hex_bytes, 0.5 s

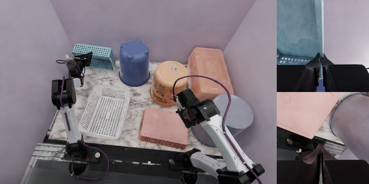R 271 719 276, 12 94 32, 88 -24 40, 0. L -323 738 791, 18 -13 98, -2 -99 -12, 6. Camera 939, 2 84 54, 100 -2 0

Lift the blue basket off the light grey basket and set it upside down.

800800800800800800FF57D971A5CC88880B7EEFCF
